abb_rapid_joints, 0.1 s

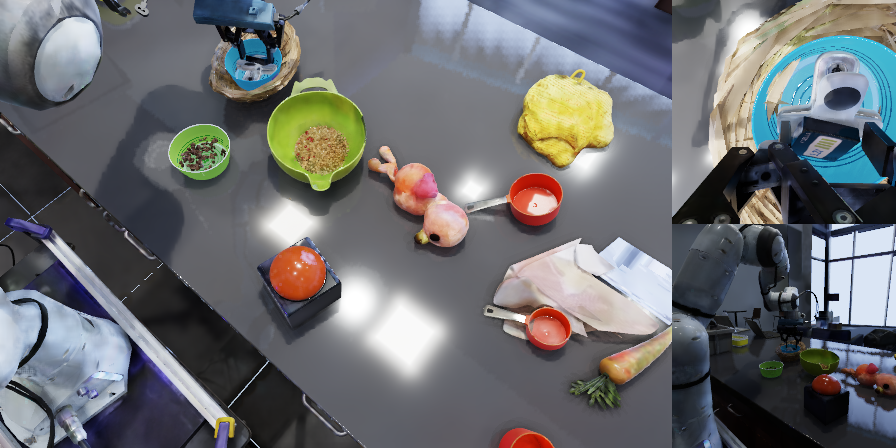R joints -15 28 34 -104 -19 127 -4, 623 166 78, 0 0 -100, -51 86 0, 57. Camera 172 -426 723, 34 29 -89, 63 -77 -1
MoveAbsJ [-15.1,28.1,33.6,-104.0,-18.8,127.3,-4.3], vmax, fine, tool0;
g_MoveTo 56.8;

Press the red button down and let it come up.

MoveAbsJ [-14.4,27.5,33.6,-104.3,-18.8,127.3,-3.1], vmax, fine, tool0;
g_MoveTo 57.2;
